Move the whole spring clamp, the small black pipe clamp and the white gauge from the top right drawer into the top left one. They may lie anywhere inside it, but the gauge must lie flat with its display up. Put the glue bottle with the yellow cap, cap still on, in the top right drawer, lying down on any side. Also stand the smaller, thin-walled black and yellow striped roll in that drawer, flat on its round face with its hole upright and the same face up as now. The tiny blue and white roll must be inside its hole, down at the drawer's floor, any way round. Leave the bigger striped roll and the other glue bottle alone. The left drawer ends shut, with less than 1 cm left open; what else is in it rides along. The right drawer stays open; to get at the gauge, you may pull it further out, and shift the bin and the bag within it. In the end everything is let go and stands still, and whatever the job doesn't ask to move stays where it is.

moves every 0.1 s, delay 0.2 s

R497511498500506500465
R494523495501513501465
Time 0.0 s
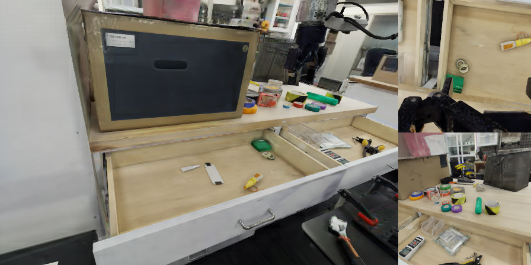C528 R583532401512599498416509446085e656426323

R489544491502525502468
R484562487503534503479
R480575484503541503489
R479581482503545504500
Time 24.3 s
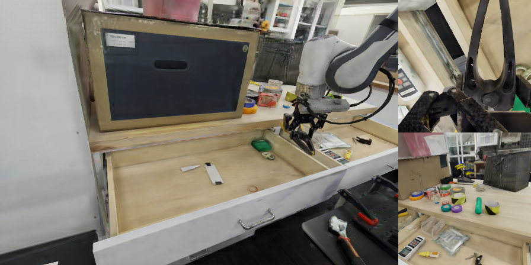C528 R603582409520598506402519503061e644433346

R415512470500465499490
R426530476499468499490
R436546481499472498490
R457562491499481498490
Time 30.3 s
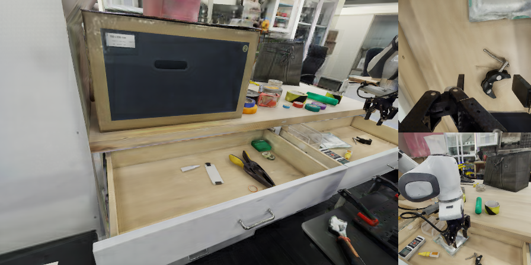C528 R727582469507600502487499599059e674454380

R527539526499517507500
R511526519499510506500
R501515513500506506500
R495507509500504506500
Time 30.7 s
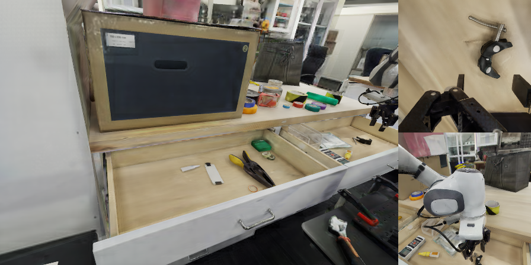C528 R742593476506600500508500600059e681469389

R494503505500503507500
R493502502500503507500
R494503501500502507500
R496504500500501505500
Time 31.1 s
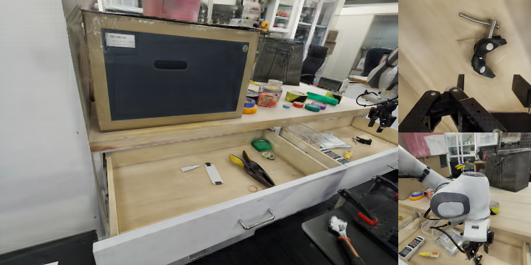C528 R743594479505600500510500599059e683473391

R497504501500500504500
R498504501
R498502501
hold
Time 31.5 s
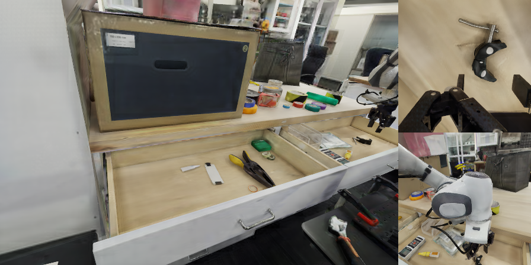C528 R742595479501600499513500599059e684474391

hold
hold
hold
hold
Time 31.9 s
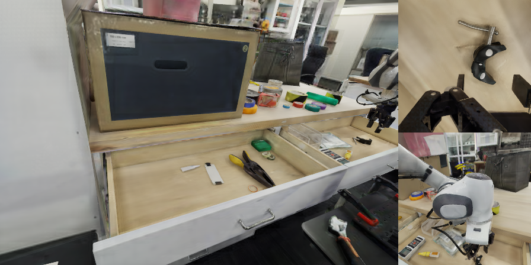C528 R742596479500600500512500599059e684475391

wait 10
R500510500500498500500
R501521501500496500500
R501529501500496500500
R502535503501497499500
R504537506
R505536508
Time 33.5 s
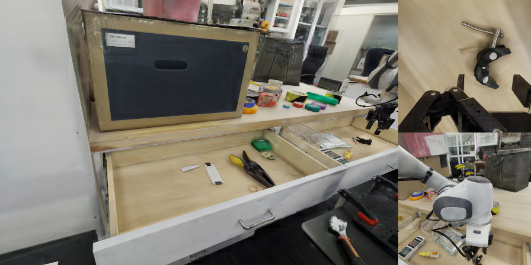C528 R741599478499600498509502600059e684476392

R506532510
R506528510
R506522511
R506518511
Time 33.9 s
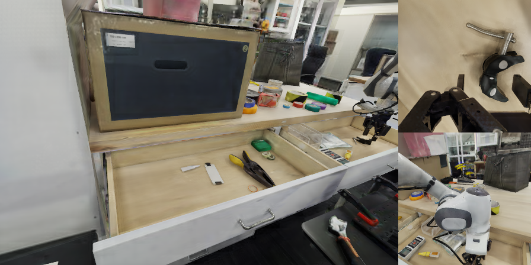C528 R741608477500600497508503600059e685481393

R506514511
R505513511
R505511510
R505509510
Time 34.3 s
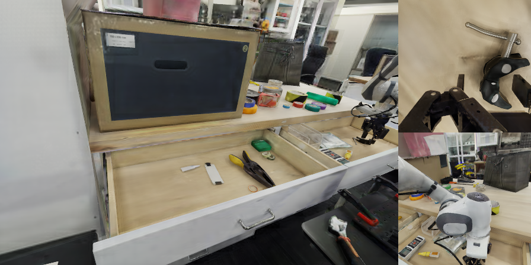C528 R741611477500600497508503600059e686483394

R505508509
R505507509
R504507509503500500460
R504507509503500500460
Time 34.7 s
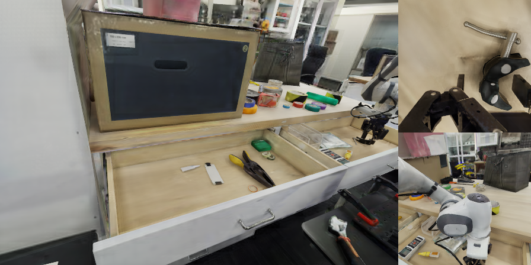C528 R741612477500600497508503600059e686484394

R504507508502500500460
R503506505501500499460
R502504503501500499465
R500502501500500500467
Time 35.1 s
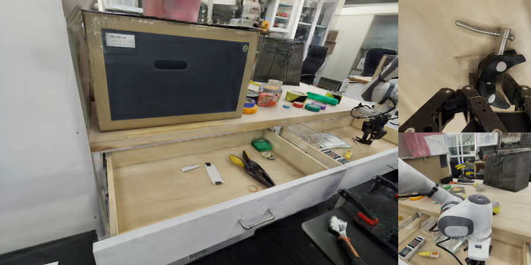C528 R742613479500600499508501600034e687486394

R499488501500500500468
R499474500500500500468
R498455499
R498437497
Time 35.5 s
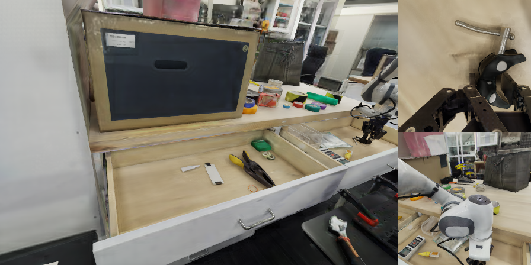C528 R742613480500600500508500600033e687486394

R497436493
R495441487496500501490
R494460482495500500490
R493477479495499499490
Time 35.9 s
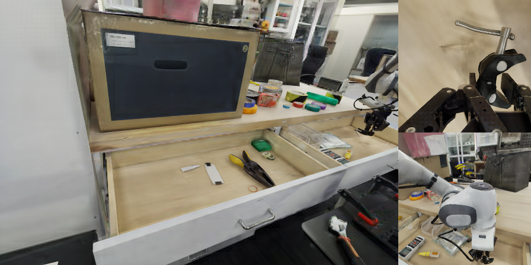C528 R744600485500600504508496600033e687481393

R494489478494499499490
R494494479494499499490
R495493481494499498490
R496492482495499498490
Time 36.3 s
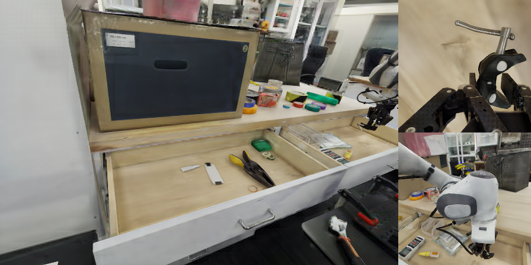C528 R743594484498600504508496600033e686476391

R495491484496500499490
R495493487497501499490
R497496491
R499499495
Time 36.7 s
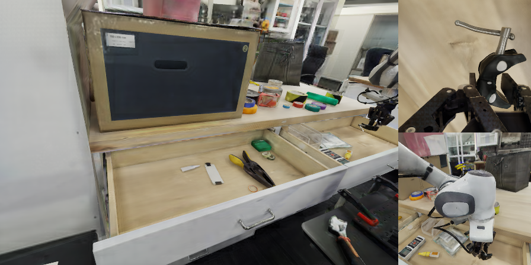C528 R742593482500600501507499600033e685475391

R500501498
R501503501
R502502502
R502502503
